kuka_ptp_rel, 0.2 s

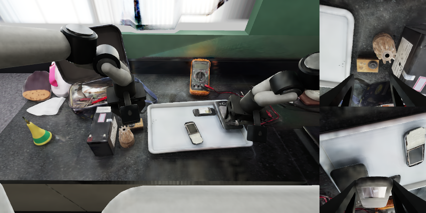R joints -45 82 -51 -129 -47 -41 -50, 399 -190 108, 18 15 -97, 6 99 16, 44. L joints -77 64 -77 -115 -19 -31 -71, 393 149 149, -2 0 -100, -26 96 0, 47. Torso joints 688. Base. Camera 66 59 523, 69 -1 -72, 0 -100 1

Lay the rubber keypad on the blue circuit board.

R: PTP_REL {A1 0.67, A2 -3.42, A3 -0.26, A4 -1.74, A5 -4.62, A6 0.35, A7 -2.07}
R: GRIP(39.0)
L: PTP_REL {A1 0.00, A2 2.44, A3 0.39, A4 1.19, A5 -0.47, A6 -2.62, A7 0.67}
SET_base({forward 0.0, left 0.0, turn_left 0.04})
